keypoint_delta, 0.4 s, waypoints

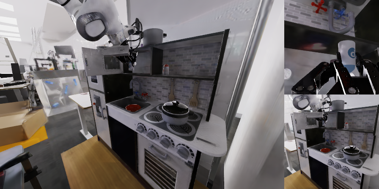R -73 -16 624, 23 70 68, -95 1 32, 31. Camera 324, 0 29 96, 100 1 0

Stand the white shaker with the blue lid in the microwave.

R517534553469477534527476513
